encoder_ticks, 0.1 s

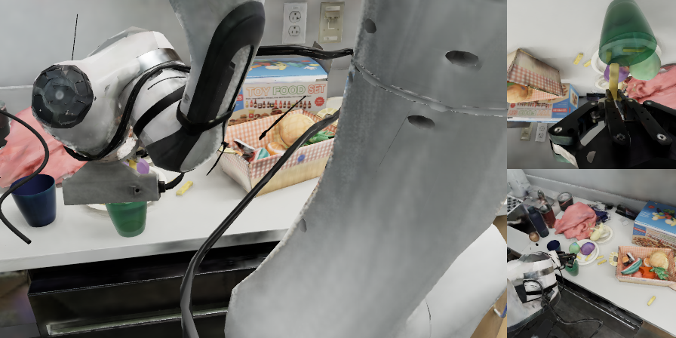R joints 23 -7 10 -145 -96 152 122, 489 261 342, 78 -6 -63, 5 100 -3, 12. Camera -262 130 727, 86 -10 -49, -12 -99 0
2315,1973,2157,396,951,3774,3432,12

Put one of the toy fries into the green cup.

2322,1958,2165,381,904,3777,3488,0
